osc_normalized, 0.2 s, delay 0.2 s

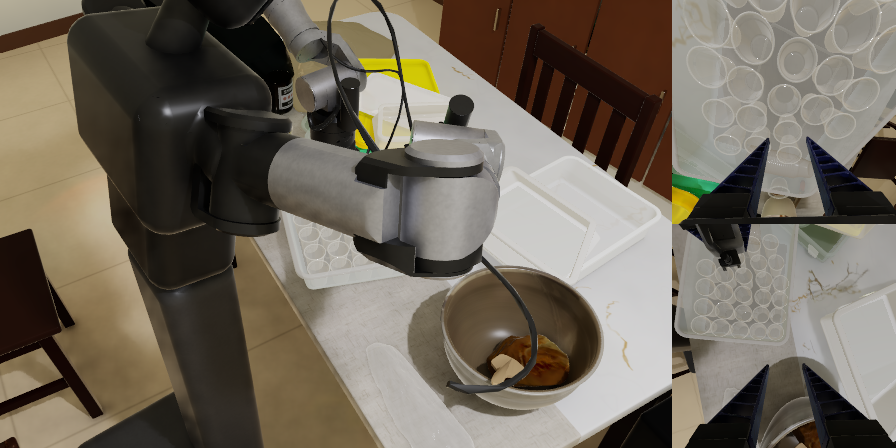R 327 -241 166, 23 37 -90, 95 -30 12, 49. L 305 35 64, 0 0 -100, -100 0 0, 54. Camera -289 -807 978, 42 58 -70, 81 -59 -1

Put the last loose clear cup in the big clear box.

[0.000, 0.000, 0.000, 0.000, 0.000, 0.000, 0.07, -0.139, 0.003, 0.118, 0.000, 0.000, 0.000, -0.07]
